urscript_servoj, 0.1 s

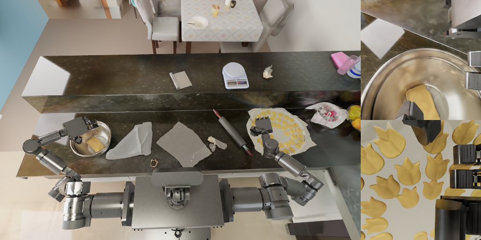R joints -97 33 -118 109 135 42 75, 505 -606 40, -5 -21 -98, -80 59 -9, 26, tips -59 -73 131, -65 -107 130, -39 -119 125, -6 -90 63. L joints -103 -51 -144 80 -94 -113 -82, 455 558 195, 13 35 -93, 87 -49 -6, 74, tips -58 71 137, -72 152 129, -52 181 130, -11 105 32. Camera -102 6 1257, 50 -3 -86, -4 -100 2
servoj([-1.6998, 0.5757, -2.0561, 1.9045, 2.3550, 0.7327, 1.3144]) # right
rq_move(202) # right
set_thumb([-0.059, -0.073, 0.131]) # right
set_index([-0.065, -0.107, 0.130]) # right
set_middle([-0.039, -0.119, 0.125]) # right
set_ring([-0.006, -0.090, 0.063]) # right
servoj([-1.7994, -0.8834, -2.5086, 1.4015, -1.6324, -1.9681, -1.4285]) # left
rq_move(109) # left
set_thumb([-0.058, 0.071, 0.137]) # left
set_index([-0.072, 0.152, 0.129]) # left
set_middle([-0.052, 0.181, 0.130]) # left
set_ring([-0.011, 0.105, 0.032]) # left

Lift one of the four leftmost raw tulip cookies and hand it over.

servoj([-1.7111, 0.5847, -2.0463, 1.9109, 2.3296, 0.7394, 1.3245]) # right
rq_move(203) # right
set_index([-0.065, -0.107, 0.131]) # right
set_middle([-0.039, -0.118, 0.125]) # right
servoj([-1.7970, -0.8822, -2.5037, 1.3972, -1.6298, -1.9692, -1.4237]) # left
rq_move(105) # left
set_index([-0.072, 0.151, 0.129]) # left
set_middle([-0.051, 0.180, 0.130]) # left
